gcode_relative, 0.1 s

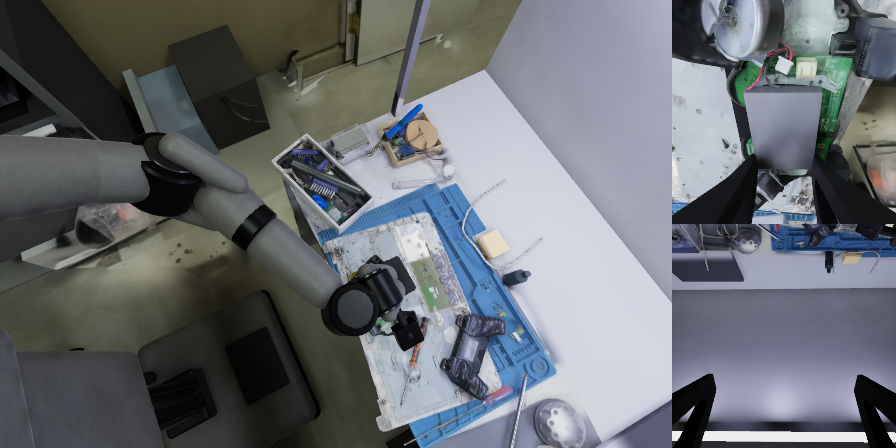R 280 -255 395, 78 0 -62, 1 100 0, 89. L 448 -6 53, 0 14 -99, -100 -3 0, 33. Camera 334 -75 746, 15 30 -94, 89 -45 0

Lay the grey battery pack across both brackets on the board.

T2 G91 G1 X0.0 Y0.0 Z0.0 A0.0 B0.0 C0.0 S23.9
